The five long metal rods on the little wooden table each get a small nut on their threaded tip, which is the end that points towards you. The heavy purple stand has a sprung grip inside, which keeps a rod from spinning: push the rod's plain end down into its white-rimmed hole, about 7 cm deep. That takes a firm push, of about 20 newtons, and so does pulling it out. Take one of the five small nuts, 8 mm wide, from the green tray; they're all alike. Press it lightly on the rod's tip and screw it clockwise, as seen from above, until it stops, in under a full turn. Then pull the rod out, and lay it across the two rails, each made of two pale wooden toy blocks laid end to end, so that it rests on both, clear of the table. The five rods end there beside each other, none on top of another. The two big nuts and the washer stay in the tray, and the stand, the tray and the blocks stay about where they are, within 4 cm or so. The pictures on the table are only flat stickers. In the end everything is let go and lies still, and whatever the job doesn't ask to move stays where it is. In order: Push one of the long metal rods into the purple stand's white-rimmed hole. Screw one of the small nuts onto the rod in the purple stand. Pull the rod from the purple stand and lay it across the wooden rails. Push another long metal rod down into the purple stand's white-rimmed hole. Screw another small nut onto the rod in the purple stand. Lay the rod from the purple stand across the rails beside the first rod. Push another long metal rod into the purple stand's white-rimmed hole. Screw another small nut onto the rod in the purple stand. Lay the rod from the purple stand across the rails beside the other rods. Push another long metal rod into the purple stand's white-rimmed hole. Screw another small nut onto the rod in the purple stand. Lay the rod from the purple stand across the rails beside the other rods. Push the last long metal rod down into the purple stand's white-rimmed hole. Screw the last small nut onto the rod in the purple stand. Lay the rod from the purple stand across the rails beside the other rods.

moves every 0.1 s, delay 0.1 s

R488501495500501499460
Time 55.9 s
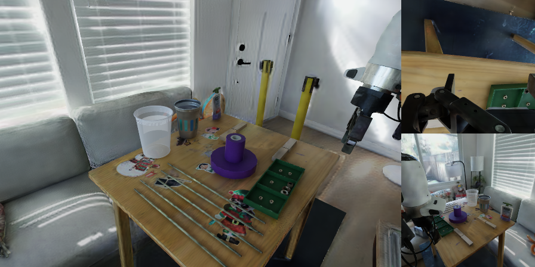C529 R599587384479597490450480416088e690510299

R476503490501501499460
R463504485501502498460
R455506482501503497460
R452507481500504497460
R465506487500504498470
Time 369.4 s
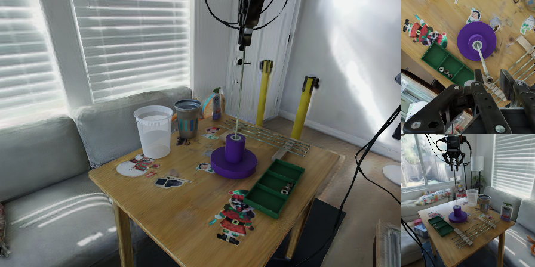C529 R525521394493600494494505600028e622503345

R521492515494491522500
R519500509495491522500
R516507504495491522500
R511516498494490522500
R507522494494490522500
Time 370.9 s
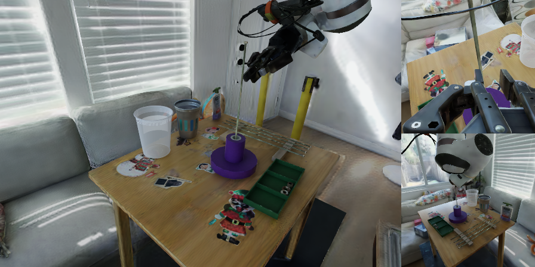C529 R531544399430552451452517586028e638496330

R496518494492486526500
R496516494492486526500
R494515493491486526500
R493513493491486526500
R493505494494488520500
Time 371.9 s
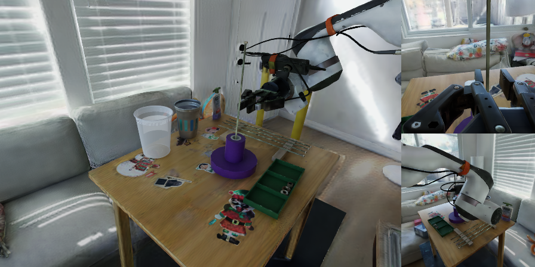C529 R529562395427509432432506573028e638501353

R490487493499494509500
R491488495499495509500
R490489495499495509500
R490490494499495509500
R492489496500495507500
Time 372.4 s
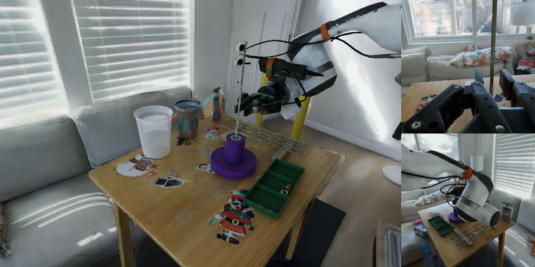C529 R527563392428504430430504572028e639502356

R493488497500496506500
R495487499501496505500
R495487499501496505500
R495487499501496505500
R495487499501496505500
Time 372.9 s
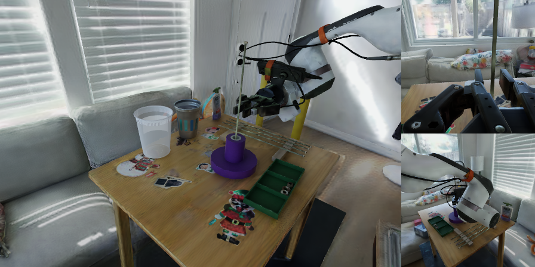C529 R526563391429502430430503571028e639503357

R496487500501497504500
R498490501500497503500
R500494502
R501498501
hold
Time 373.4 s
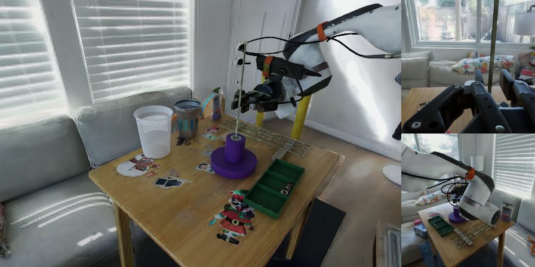C529 R525559392431500428428500569028e639504358

R501502499
R501502498
R501502498
R501502498
R501502498
hold
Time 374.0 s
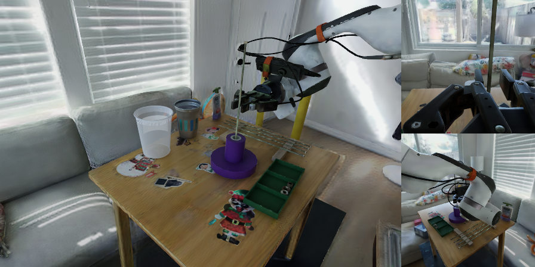C529 R525560391431499427427500569028e639504359

hold
hold
hold
R500500500501501500472
R500499500501501500472
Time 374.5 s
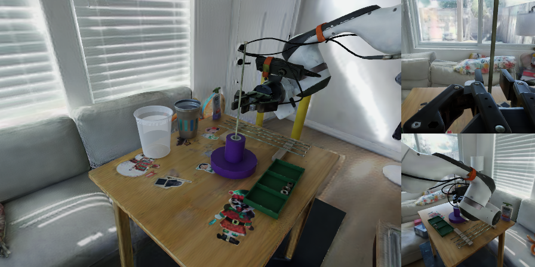C529 R525560391431499427427500569024e639504359

R500499500501501500476
R500500500500501500487
R500500500500501500495
R500500500500501500495
R500493500500501500495
R500487500
R500482500
R500478500
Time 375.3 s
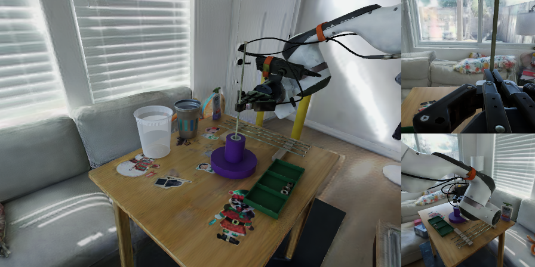C529 R525560391431500427427500569005e639504359

R500474501
R500471501
R500469501
R500468501497500501495
R500466500496500502495
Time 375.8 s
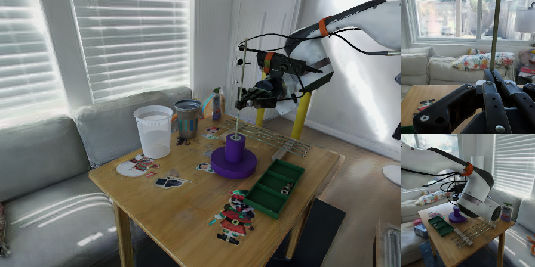C529 R525558391431504428428499569005e639503356

R500464501496500502495
R499463501495499502495
R499461501495499503495
R499460501495499503495
R499459501495499503495
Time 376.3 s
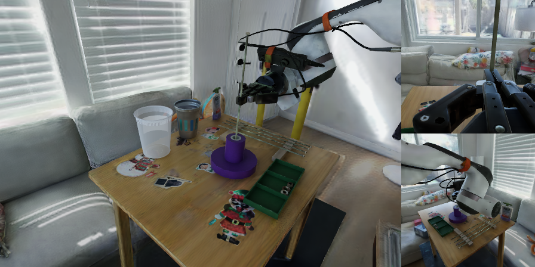C529 R526555391431505428428499569005e639502354

R499457501495499504495
R499454501495499504495
R499446500494499504495
R499438500494499504495
R499447501495499503495
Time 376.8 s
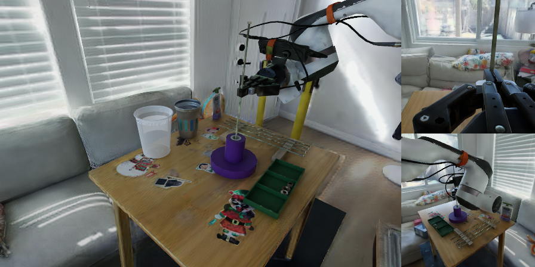C529 R526545391431504428428499569005e638501351

R499464501496500502495
R499482501496500501495
R499490501495500501495
R500493502495500501495
R500493502495500501495
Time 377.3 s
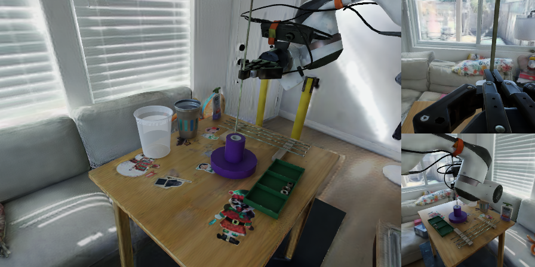C529 R525538391431504428428498569005e638499348

R500495502495500501495
R499497502497500501495
hold
hold
hold
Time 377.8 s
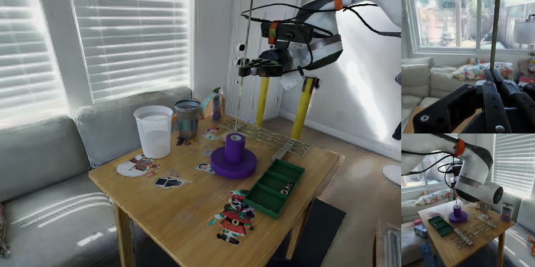C529 R525536391431500428428500569005e638500348

hold
hold
hold
R502499502504497500495
R503499504507495500495
R507499508513491500495
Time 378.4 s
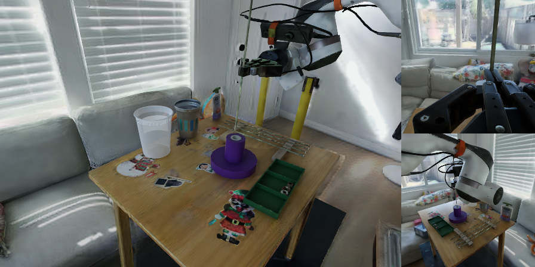C529 R525536391431500427427499569005e639500349

R509502510518487501495
R510504513522484501495
R510507515524482502495
R508511516524482503495
R508515516524481503495
